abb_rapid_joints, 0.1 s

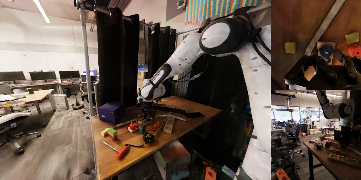R joints -8 19 1 -123 0 142 -95, 571 -71 27, 0 0 -100, -100 5 0, 50. Camera 135 471 457, 71 -66 -24, -69 -72 -3
MoveAbsJ [-8.3,18.9,1.0,-122.5,0.4,141.6,-95.4], vmax, fine, tool0;
g_MoveTo 49.7;

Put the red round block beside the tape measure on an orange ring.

MoveAbsJ [-8.1,17.7,0.9,-122.8,0.5,140.6,-94.5], vmax, fine, tool0;
